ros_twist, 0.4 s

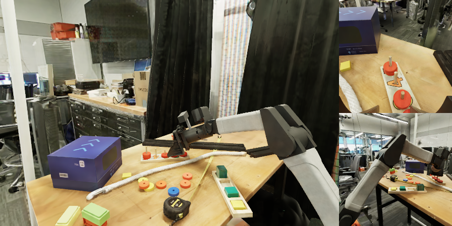R 608 -24 42, 77 52 -37, 55 -83 -3, 52. Camera 67 476 393, 72 -66 -23, -68 -73 -2

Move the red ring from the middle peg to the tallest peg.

twist: {linear: {x: 0.000, y: 0.000, z: 0.000}, angular: {x: 0.01, y: 0.00, z: -0.01}}
gripper: {position: 0.052}
